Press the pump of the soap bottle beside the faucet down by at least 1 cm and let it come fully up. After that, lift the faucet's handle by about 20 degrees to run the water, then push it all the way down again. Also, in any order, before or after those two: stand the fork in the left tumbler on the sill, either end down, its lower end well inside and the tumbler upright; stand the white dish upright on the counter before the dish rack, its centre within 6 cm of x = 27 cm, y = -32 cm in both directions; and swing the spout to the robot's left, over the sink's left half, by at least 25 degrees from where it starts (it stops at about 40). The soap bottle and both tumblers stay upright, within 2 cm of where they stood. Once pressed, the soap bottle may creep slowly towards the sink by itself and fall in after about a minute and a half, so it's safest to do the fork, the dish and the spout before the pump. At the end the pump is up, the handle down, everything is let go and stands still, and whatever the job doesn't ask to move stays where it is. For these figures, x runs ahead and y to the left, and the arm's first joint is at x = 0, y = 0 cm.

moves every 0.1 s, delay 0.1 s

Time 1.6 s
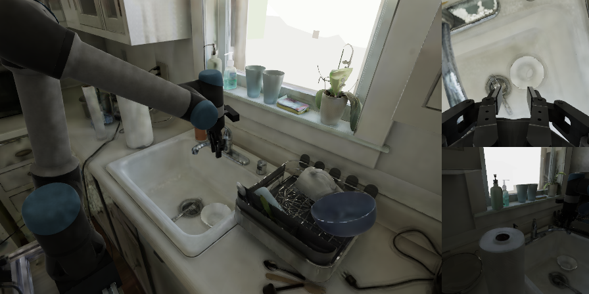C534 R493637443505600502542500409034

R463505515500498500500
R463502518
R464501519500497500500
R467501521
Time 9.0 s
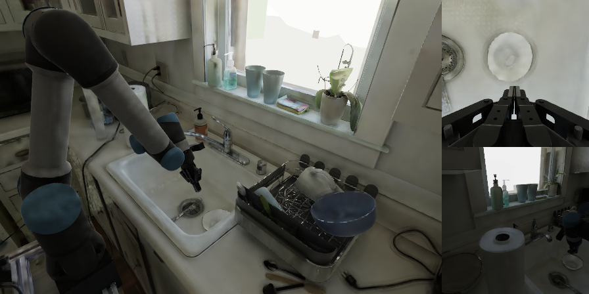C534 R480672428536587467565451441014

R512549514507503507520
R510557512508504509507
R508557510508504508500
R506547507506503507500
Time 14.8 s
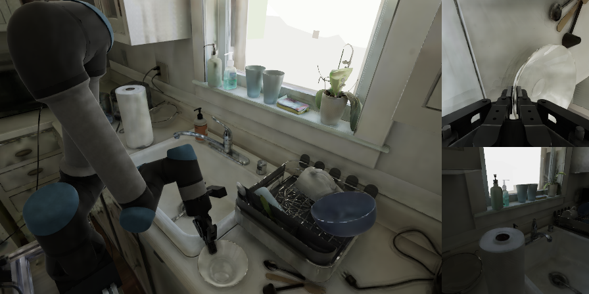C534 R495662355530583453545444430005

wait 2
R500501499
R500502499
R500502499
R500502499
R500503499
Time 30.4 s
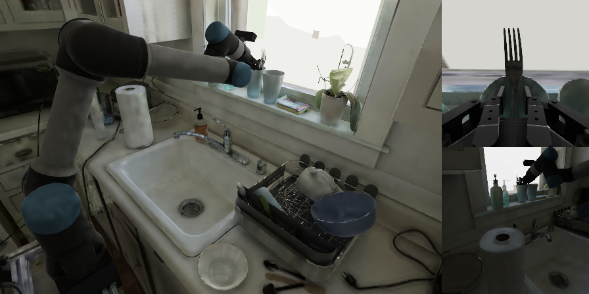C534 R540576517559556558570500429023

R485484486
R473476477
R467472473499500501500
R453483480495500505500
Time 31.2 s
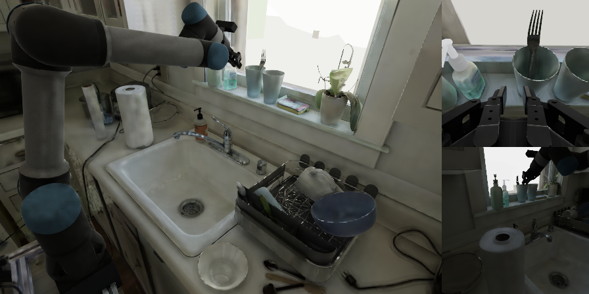C534 R514571509551569551570500429023

R441526519486500515500
R444531520485500515500
R446534520485500515500
R451541520485500516500
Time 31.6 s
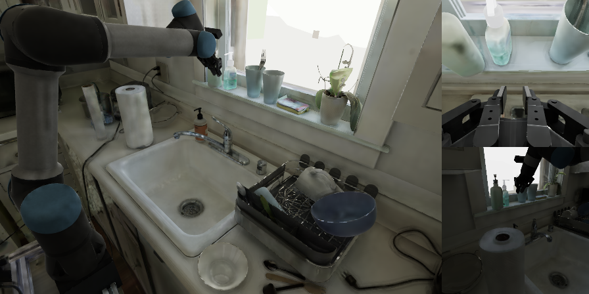C534 R491584517534588534570500429023

R455545520485500516500
R462551519485500515500
R467553519485500515500
R475546515488500512500
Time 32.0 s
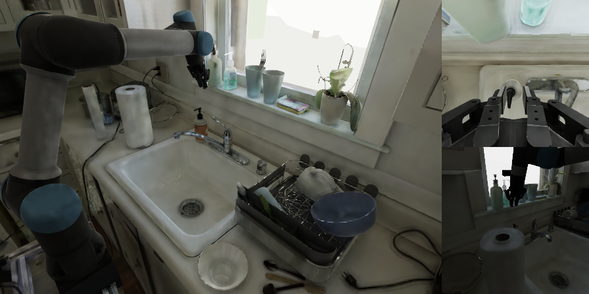C534 R477602523516598515570500429023

R480537513491500510500
R489519507495500505500
R495508504498500502500
hold
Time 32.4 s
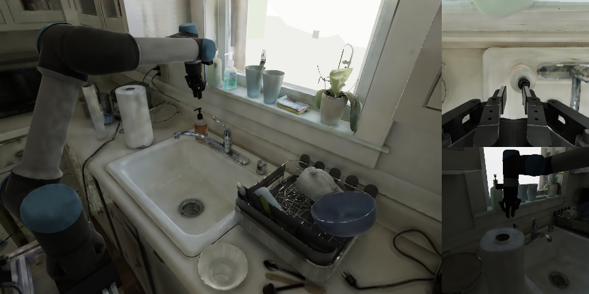C534 R472611526507599507570500428023

R498500501
R498499501
R498499501
hold
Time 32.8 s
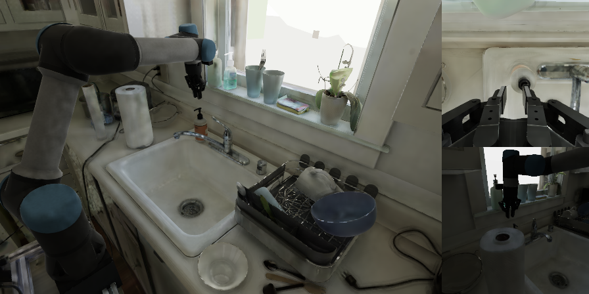C534 R472611526507599507570500428023

hold
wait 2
R504507495500500500477
R508514490500500500477
R510520487500500500478
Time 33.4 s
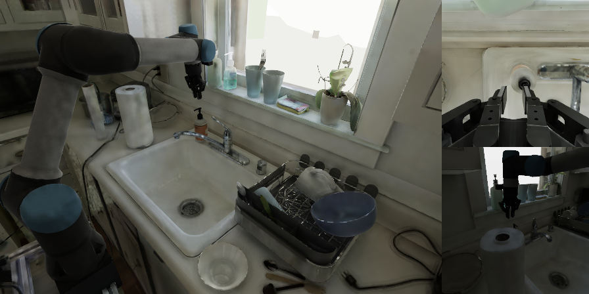C534 R473614525507599507570500429007

R509520488500500500493
R506518493
R503516496
R502513499
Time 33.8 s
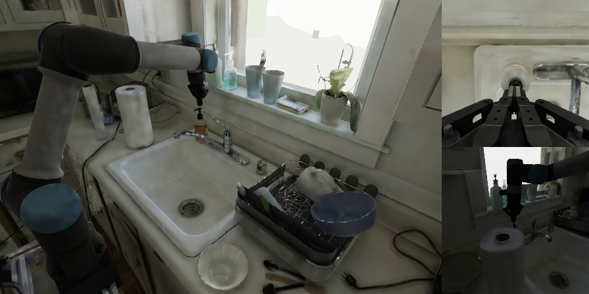C534 R475620522508599507570500429001

R501513499
R502512499
R501513499
R501515498
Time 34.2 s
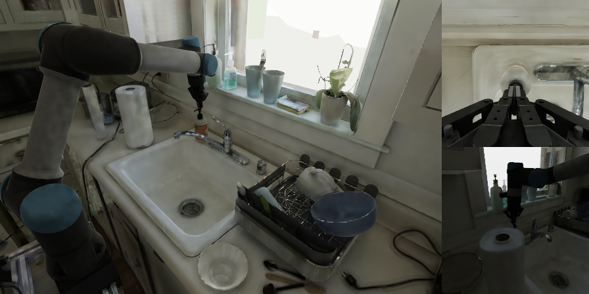C534 R475623523508599508570500429001

R501516498
R501513498
R501510498
R500508498
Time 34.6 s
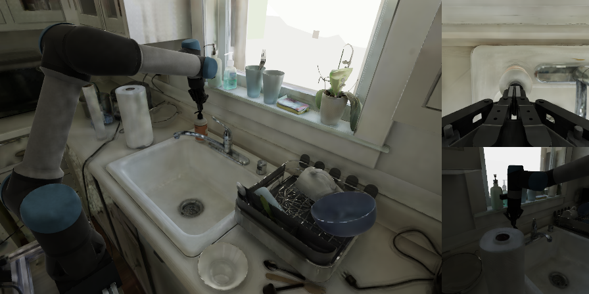C534 R475625523508599508570500429001

R500508498
R501508498
R501508498
R500507498
R500507498
R500507498
R501507498
R500501498
R500495498
R501490498
R501488498
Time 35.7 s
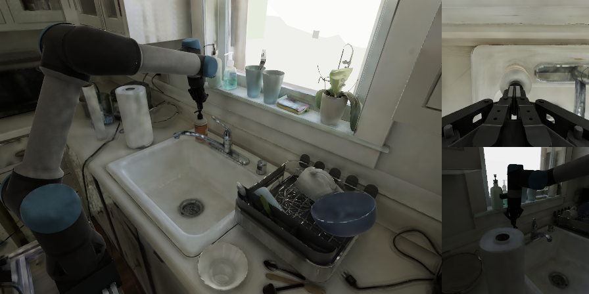C534 R475623522508599507570500429001

R501480496
R502472493
R506473483496493495499
R509480475493486489499
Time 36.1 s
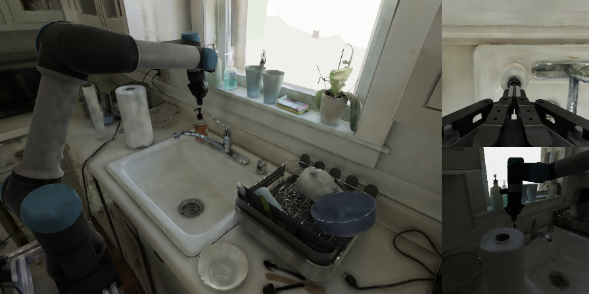C534 R475615520508599506571498430001

R510490469490481485499
R510495469490480485499
R509499469489480485499
R509499469489480484499
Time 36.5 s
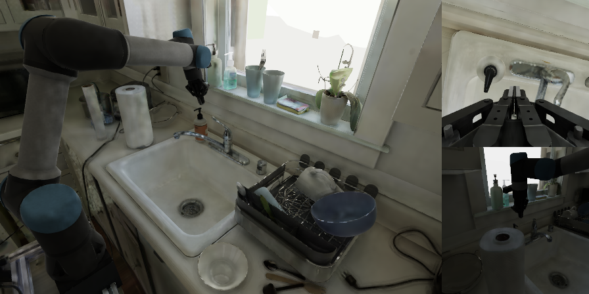C534 R479613509527596497584475451001

R508499469490480484499
R509498470490480484499
R508498471490481486499
R508499473490482486499
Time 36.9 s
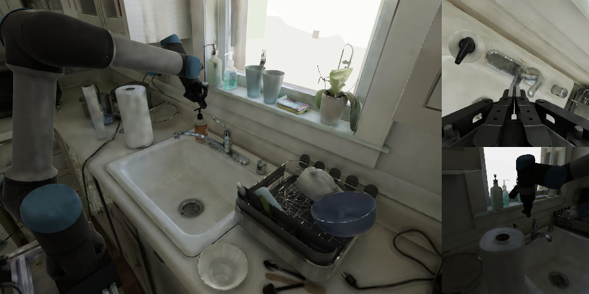C534 R483613498547588494585453478001

R506499479492486490499
R504499485495489492499
R502499493498495496499
R500499496499498498499
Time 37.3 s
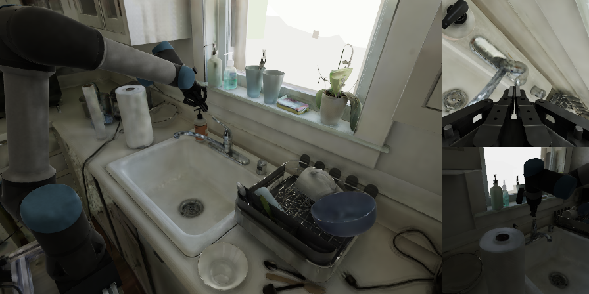C534 R484613492557582496582443494001

hold
hold
hold
R505506499500500500531
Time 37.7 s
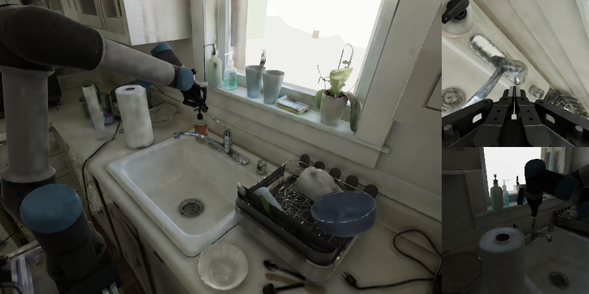C534 R484613492557582495582443494001

R510513499500500500531
R514519499500500500531
R515520498500500500518
R516522498500500501505
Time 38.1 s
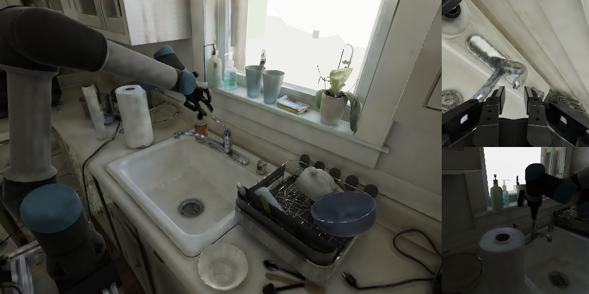C534 R488618492558582496581442494032

R516523497
R518517497
R519509497
R519500497
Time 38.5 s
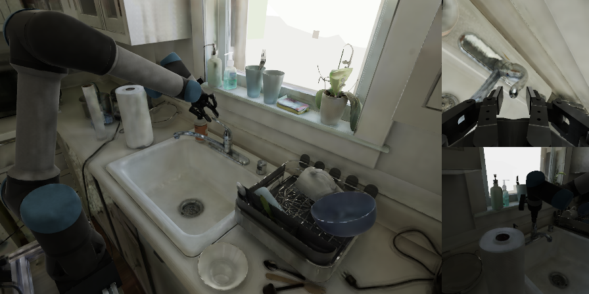C534 R494623491557582496582443494032

R518496498
R519495498
R520495498
R520496497
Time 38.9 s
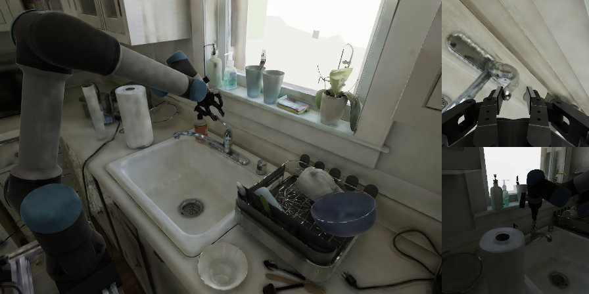C534 R500621491557582496582443494032

R520497497
R513499498
R507501499
R502502499
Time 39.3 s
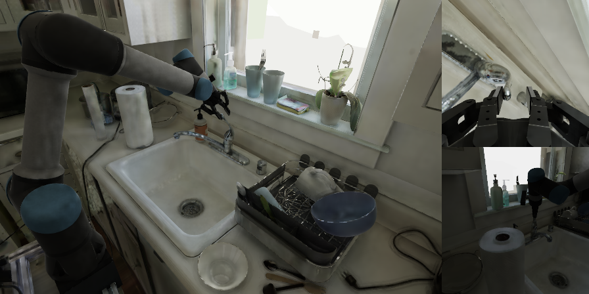C534 R505619490557582496582443494032

R502502499
R502502499
R501502500
hold
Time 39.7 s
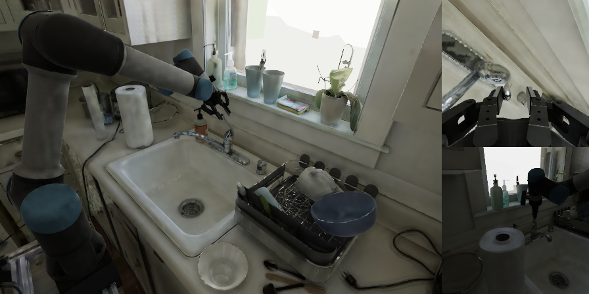C534 R505620490557582496582443494032

hold
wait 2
R494504500
R487508501
R482509501
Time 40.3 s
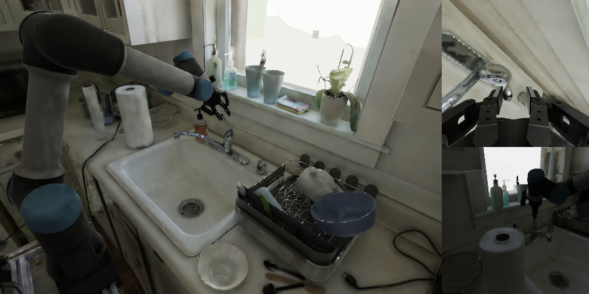C534 R504621490557582496582443494032

R481507502
R481506502
R481505502
R481505502
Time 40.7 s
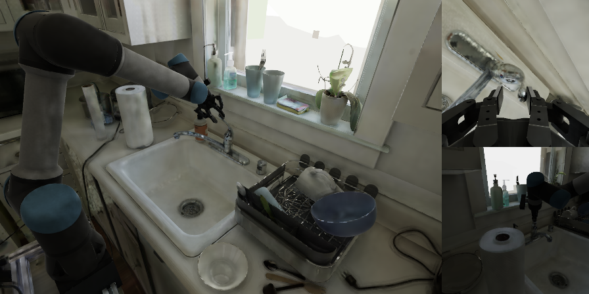C534 R498624491556582495582443494032

R482505501
R485504501
R489503500
R492501501
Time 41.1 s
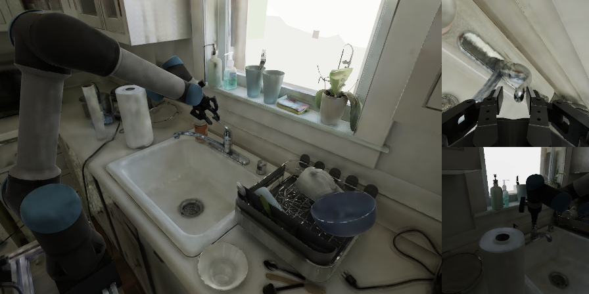C534 R493626491556582495582443494032

R493501500
R494500501
R494501501
R494501501
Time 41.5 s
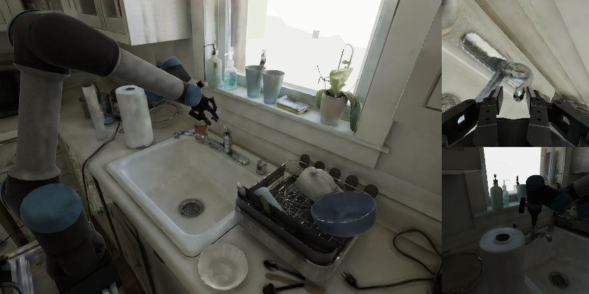C534 R492627491557582495582443493032

R495501501
R495501501
R495501501
R495501501
R495501501
R495501501
R495501501
R490491501500499500540
R485482501500499500540
R477470499500499500540
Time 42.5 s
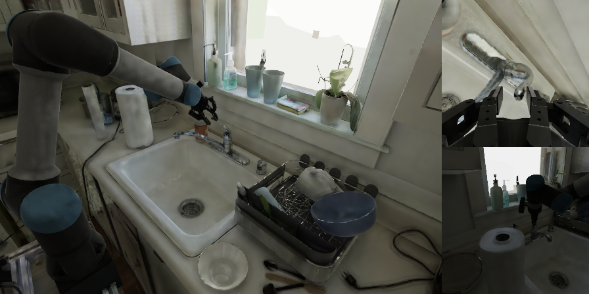C534 R490624491557582496582443494046

R474464497500500500539
R467459490500500500527
R463458485500500499515
R460460481
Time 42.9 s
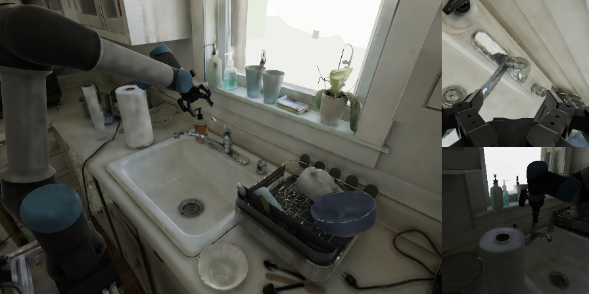C534 R480611488557582495582443494085

R461462481
R468469484
R475476487
R487487493
